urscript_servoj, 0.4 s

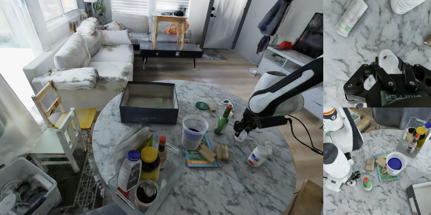R joints -24 20 -3 -134 3 156 -4, 459 -233 36, 0 0 -100, 43 90 0, 53. Camera 339 478 607, 57 -55 -61, -65 -75 8
servoj([-0.4170, 0.3457, -0.0437, -2.3465, 0.0509, 2.7164, -0.0711])
rq_move(102)

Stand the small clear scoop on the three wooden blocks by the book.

servoj([-0.4139, 0.3448, -0.0437, -2.3468, 0.0511, 2.7159, -0.0632])
rq_move(241)
